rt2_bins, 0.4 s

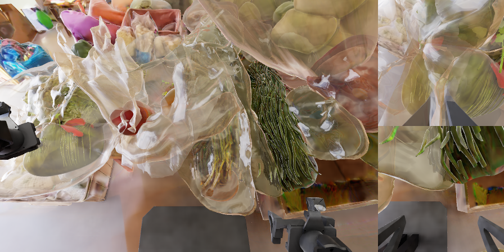R 237 -251 35, 61 0 -80, 0 -100 0, 99. L 423 488 99, 31 16 -94, 46 -89 0, 10. Base. Camera 219 26 566, 50 0 -87, 0 -100 0

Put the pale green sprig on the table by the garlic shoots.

0 128 128 128 128 128 128 2 125 127 138 126 132 131 232 128 128 128
